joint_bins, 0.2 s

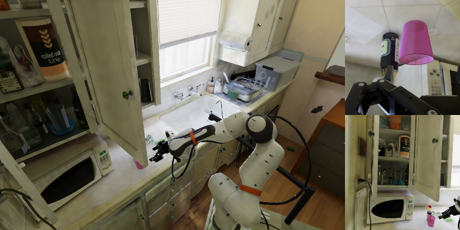R joints 55 -43 -86 -155 8 184 -68, 512 -178 133, 74 22 -63, -29 96 0, 89. Camera 57 515 1028, 33 -74 -58, -91 -41 0

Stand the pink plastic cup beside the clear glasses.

157 125 106 137 129 139 125 255
